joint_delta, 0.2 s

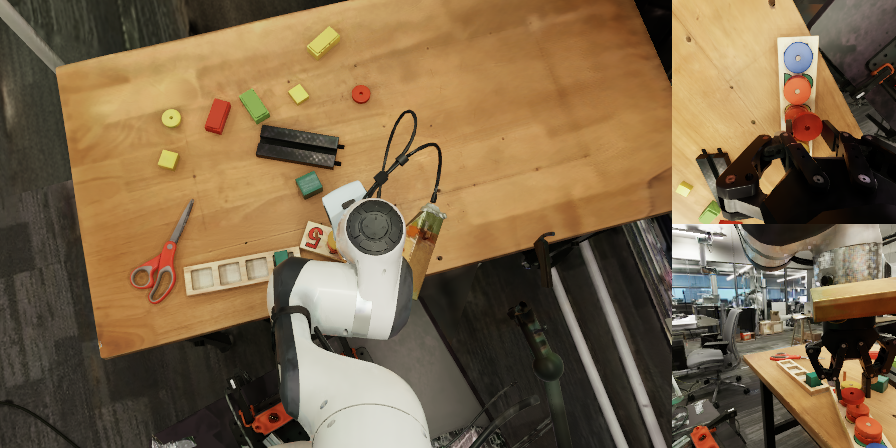R joints -27 -28 -4 -168 -1 148 -76, 306 -178 66, 12 -6 -99, -70 71 -12, 37. Camera 119 -40 1118, 23 -11 -97, -44 -90 0

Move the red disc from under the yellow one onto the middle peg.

R498518509504492521507464
